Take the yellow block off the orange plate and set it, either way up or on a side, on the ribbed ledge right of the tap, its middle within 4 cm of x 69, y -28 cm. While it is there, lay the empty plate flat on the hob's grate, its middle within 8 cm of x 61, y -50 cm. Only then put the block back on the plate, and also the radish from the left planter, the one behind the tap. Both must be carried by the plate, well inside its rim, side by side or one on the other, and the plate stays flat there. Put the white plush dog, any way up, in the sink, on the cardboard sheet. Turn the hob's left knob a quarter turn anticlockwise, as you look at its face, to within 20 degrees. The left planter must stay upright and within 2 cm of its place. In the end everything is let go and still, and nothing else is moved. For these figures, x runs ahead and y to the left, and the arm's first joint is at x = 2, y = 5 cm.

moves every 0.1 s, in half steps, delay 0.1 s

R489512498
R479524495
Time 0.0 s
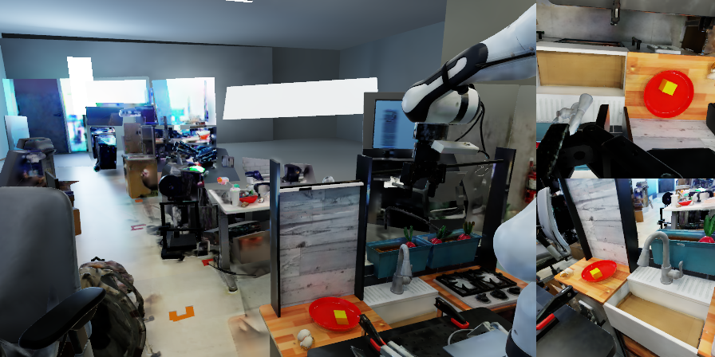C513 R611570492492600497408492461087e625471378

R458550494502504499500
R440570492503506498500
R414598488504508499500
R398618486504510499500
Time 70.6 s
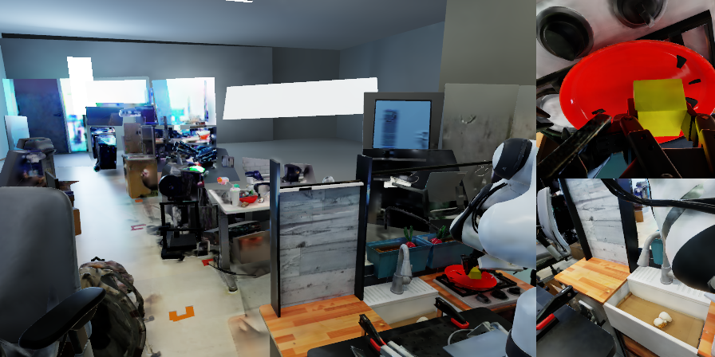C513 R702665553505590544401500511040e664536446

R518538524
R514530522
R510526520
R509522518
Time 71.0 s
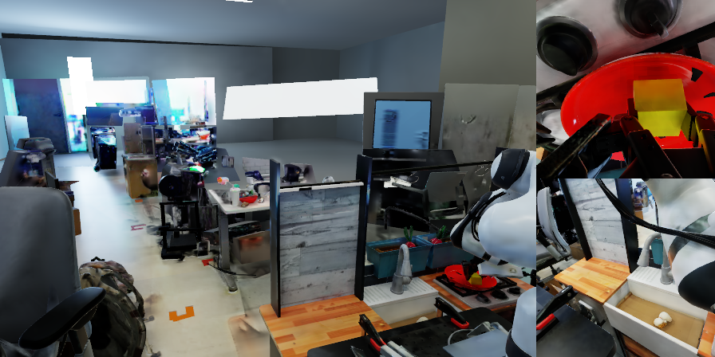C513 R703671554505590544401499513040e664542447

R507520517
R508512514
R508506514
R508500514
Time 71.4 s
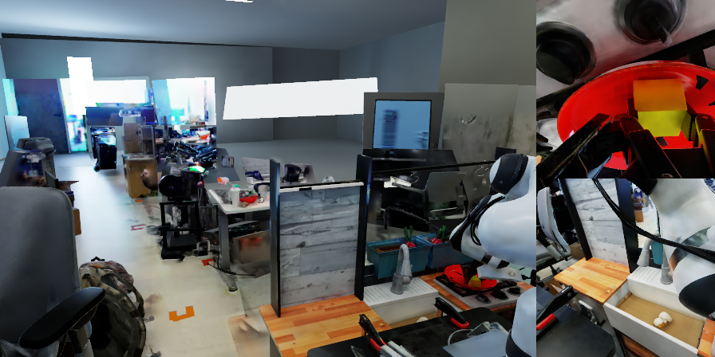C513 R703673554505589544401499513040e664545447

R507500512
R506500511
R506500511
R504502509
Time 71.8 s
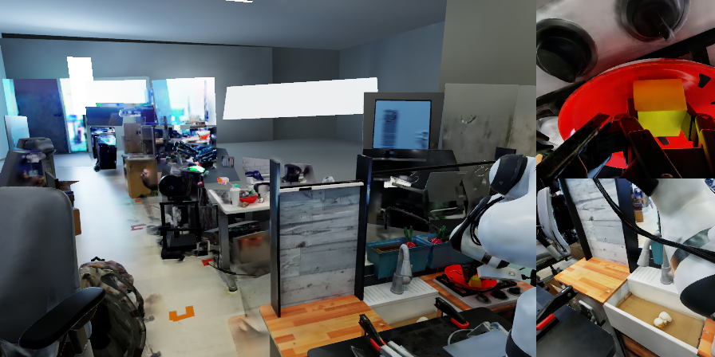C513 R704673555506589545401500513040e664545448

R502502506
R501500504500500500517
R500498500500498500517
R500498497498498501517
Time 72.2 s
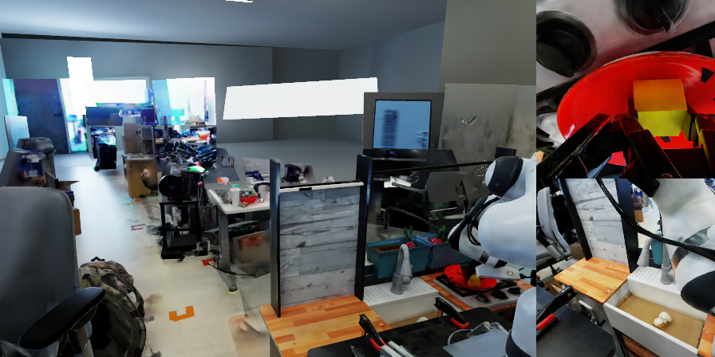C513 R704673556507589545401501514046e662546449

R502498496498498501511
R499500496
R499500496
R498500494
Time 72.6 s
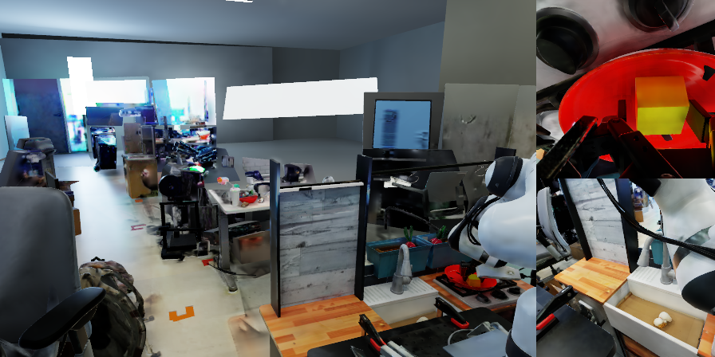C513 R704673556507589545401501514058e662546449

R499500496
R499500496
hold
hold
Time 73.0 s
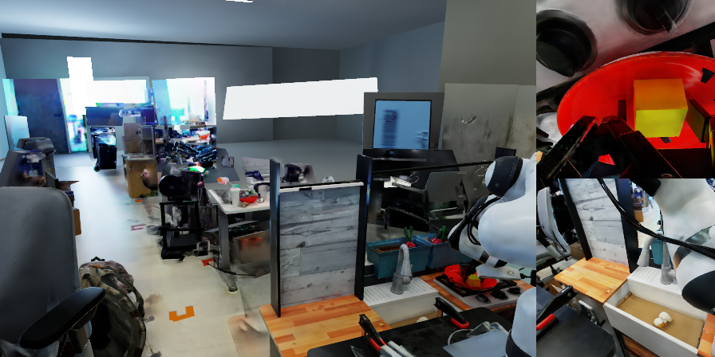C513 R704673556506589545401500513058e663546449

hold
hold
hold
R497496500
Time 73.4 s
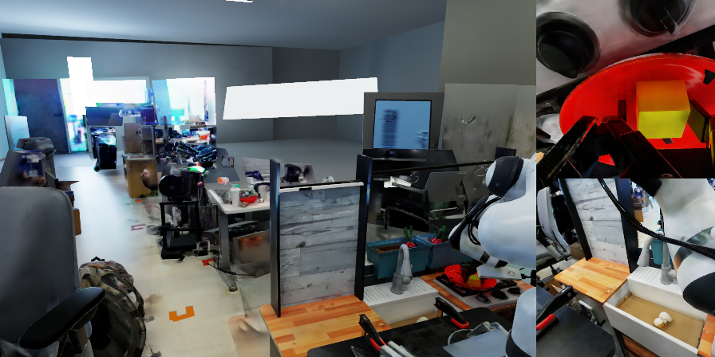C513 R705673556506589545401500513058e663545448

R496496501
R495484494
R495470486
R493442473
R488418459
R462382458497494500500
R434356461497490500500
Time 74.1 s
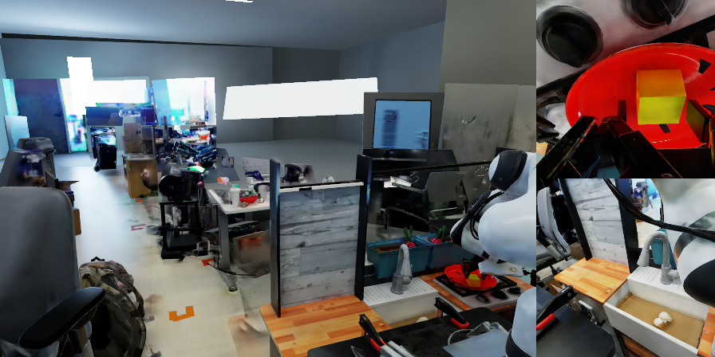C513 R705667555506589545401500513058e663540447

R400348482494482499500
R373352497492476499500
R363362506489474498505
R361368513488472497505
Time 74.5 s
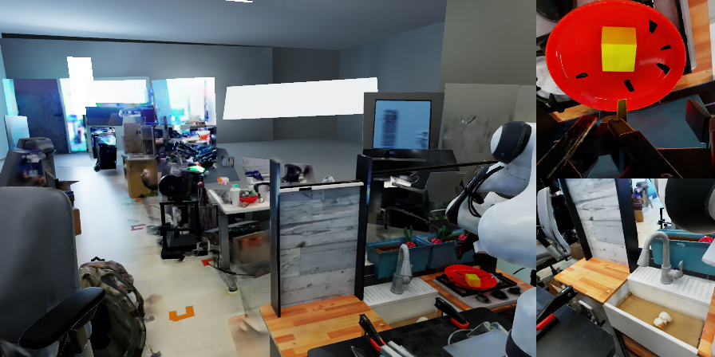C513 R692646557501589545400500504058e658523444

R365380520488472497507
R371390523488472494500
R376426534488472494500
R382458545487472492500
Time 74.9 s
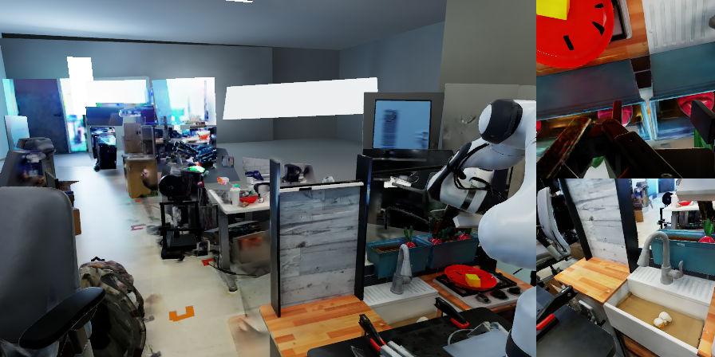C513 R667626565492591540401498484065e648511443

R407500549490476493500
R435528553492482493500
R467544547495490494500
R489552543497494492500
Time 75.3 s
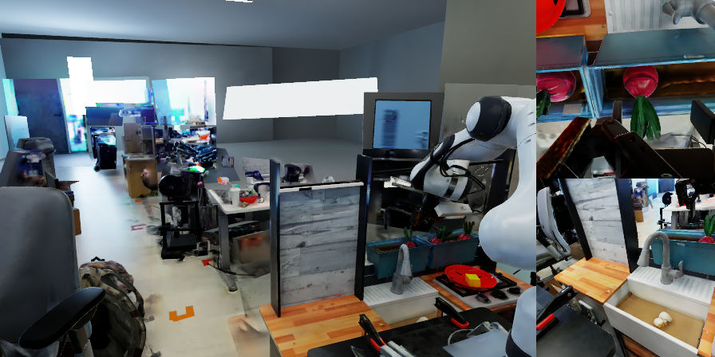C513 R651625570487593535404497471065e642511445

R504542532497498492500
R511528524500500493500
R513516521500500493500
R513508515500502493500
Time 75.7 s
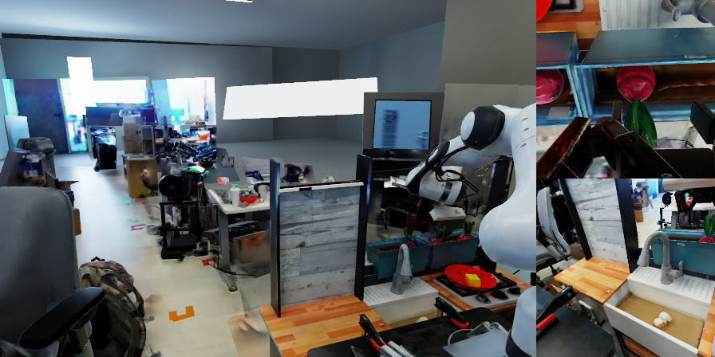C513 R650629572487593534405497470065e642515448

R512506513500502493500
R511508512500502493500
R507508510
R503508508
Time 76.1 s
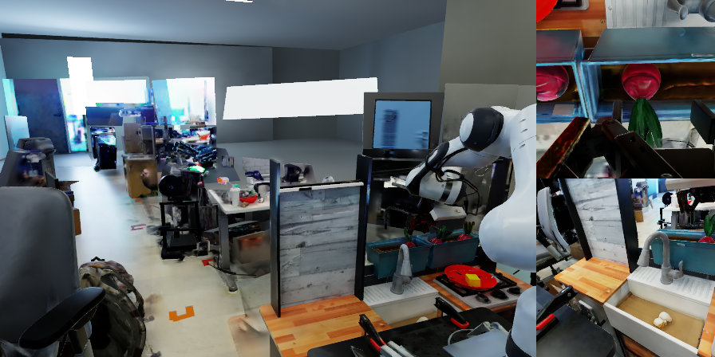C513 R651630574489593534405500469065e641516449

R501504504
hold
hold
hold
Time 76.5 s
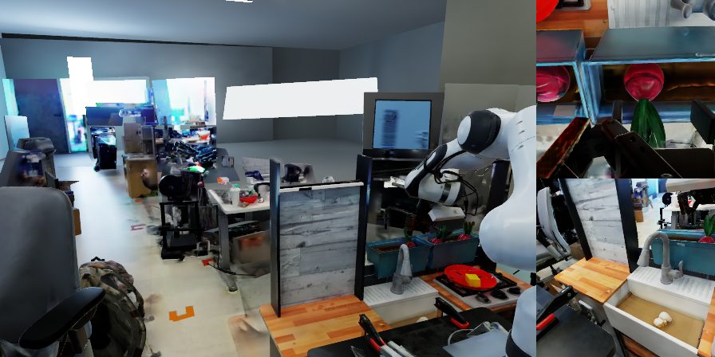C513 R651630574490594534404501470065e641517449

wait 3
R500512503
R499524508
R496542518
R494558529
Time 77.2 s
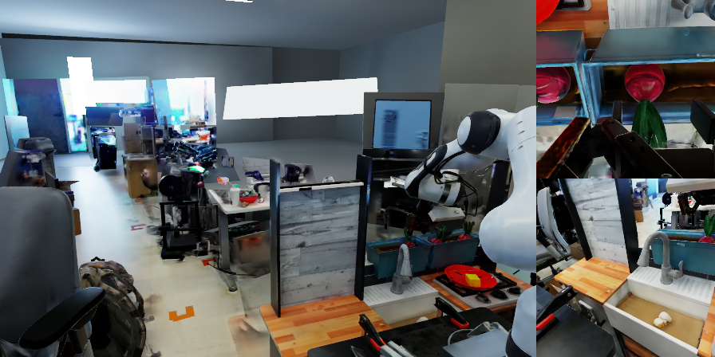C513 R651631574490594534404500471065e641519450

R493564535
R494564536
R496558535
R497550532
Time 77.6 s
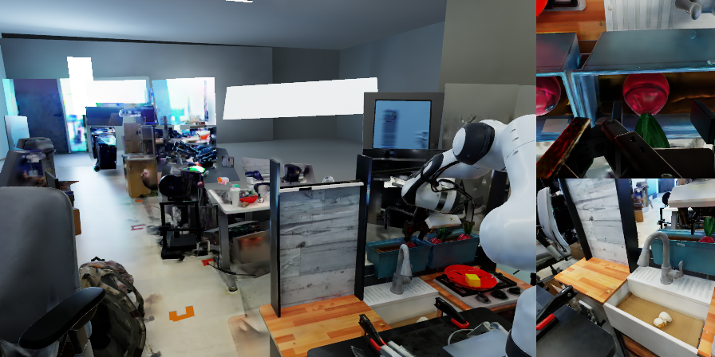C513 R650640577490594533405500470065e641526453

R499542528
R499536526
R499530523
R500526520
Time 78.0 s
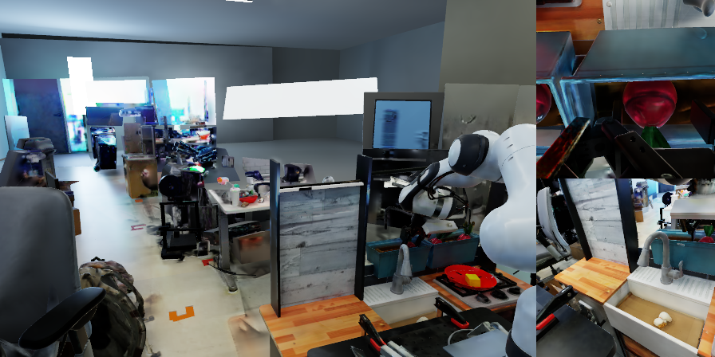C513 R649646580490594533405500470065e640532455

R500522517
R501522514
R501516512
R502510509
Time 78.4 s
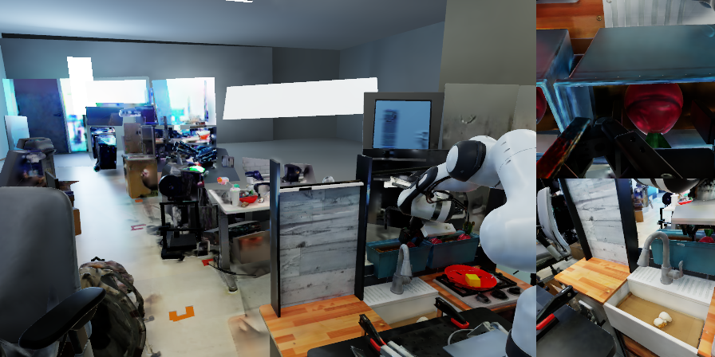C513 R649649582490593534405500470065e640536456

R502506506
R501504504
hold
hold
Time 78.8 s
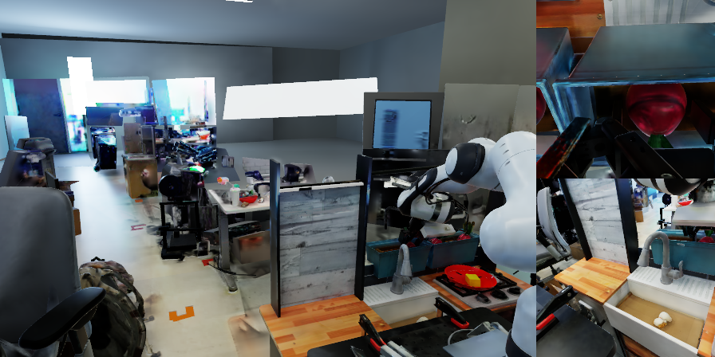C513 R649650582490593534404501470065e640538457

hold
hold
hold
hold
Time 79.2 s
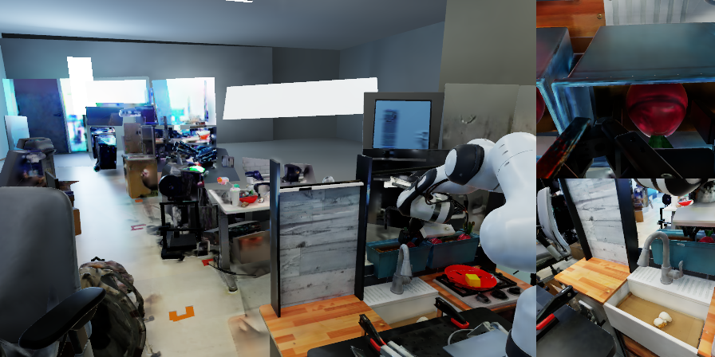C513 R649650583490593534404501470065e639538457

hold
R500498497500500500460
R500496497500500500460
R500498497500500500460
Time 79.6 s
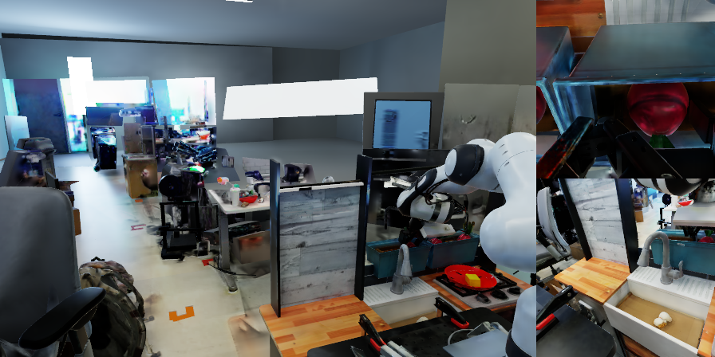C513 R650650583490593534404501471052e639538457

R495502494498500501460
R497488492501500502460
R497474490505500504460
R498442487509500506460
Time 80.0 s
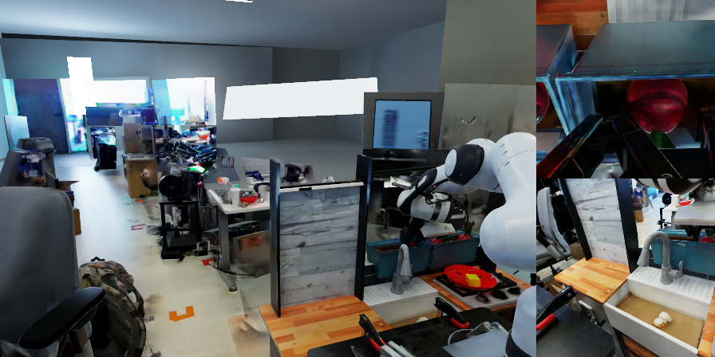C513 R650649583490593535404501471050e640538457

R499410481515498507490
R505372466516500508490
R510344450513500508490
R537364418506506505490
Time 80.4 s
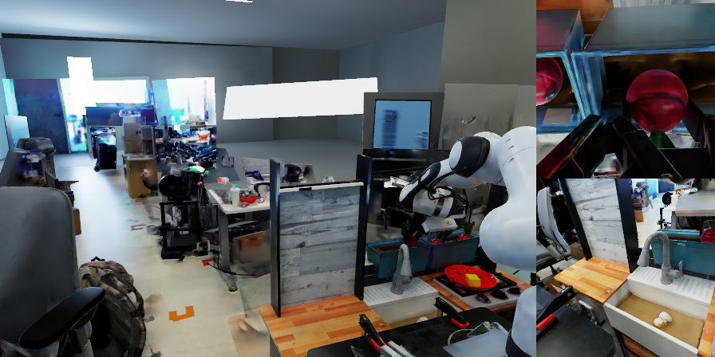C513 R652637584490591541404502473050e642530454

R558396393502512503490
R589446372498520504490
R612486363497526502490
R633524390494530502490
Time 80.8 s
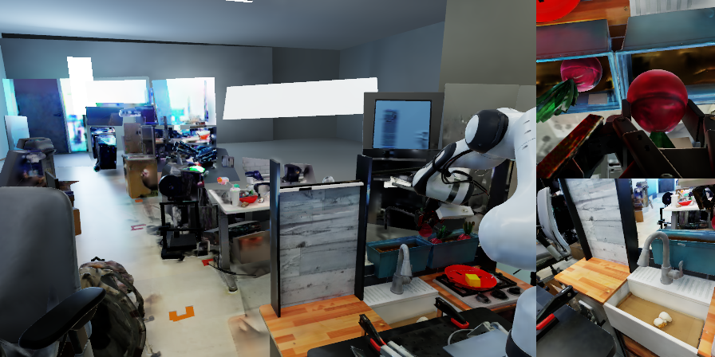C513 R665626573493591541402500482050e646517447

R642546420494534499490
R639562467496534501490
R634574506498534501490
R617586533500530503490
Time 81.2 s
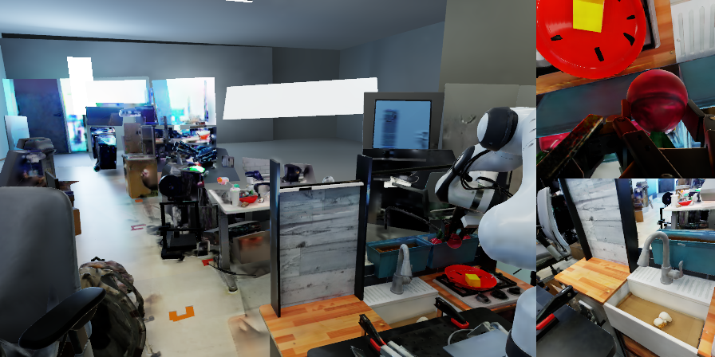C513 R689634563501593536400502498050e651519446

R604596547500526503490
R580598551501520504490
R561596549502516503490
R539586546504510502490
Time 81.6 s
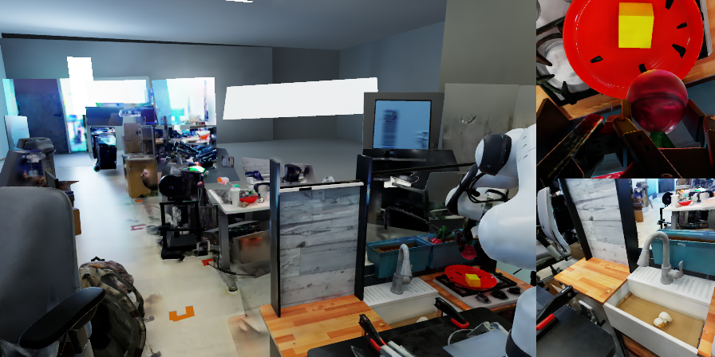C513 R703648566505594533401502510050e655534450

R527578540504508502490
R516566535505504504490
R511556529505504504490
R508546524505502504490
